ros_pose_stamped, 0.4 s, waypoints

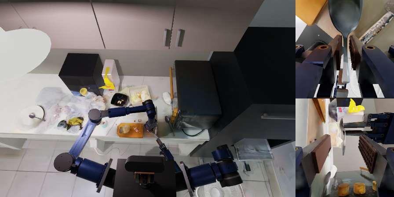R 268 -84 67, 81 57 12, -10 -7 99, 41. L 345 -23 90, 0 0 -100, 67 -74 0, 11. Camera -99 -22 1343, 52 3 -86, 4 -100 -1
right_pose: {position: {x: 0.2681, y: -0.0838, z: 0.0672}, orientation: {x: 0.305, y: 0.590, z: 0.665, w: 0.343}}
right_gripper: {position: 0.0411}
left_pose: {position: {x: 0.3447, y: -0.0227, z: 0.0897}, orientation: {x: 0.934, y: 0.358, z: -0.002, w: 0.000}}
left_gripper: {position: 0.0107}

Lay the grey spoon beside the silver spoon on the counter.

right_pose: {position: {x: 0.2572, y: -0.0907, z: 0.0664}, orientation: {x: 0.303, y: 0.592, z: 0.664, w: 0.342}}
right_gripper: {position: 0.0439}
left_pose: {position: {x: 0.3533, y: -0.0218, z: 0.0922}, orientation: {x: 0.934, y: 0.358, z: -0.003, w: 0.000}}
left_gripper: {position: 0.0000}
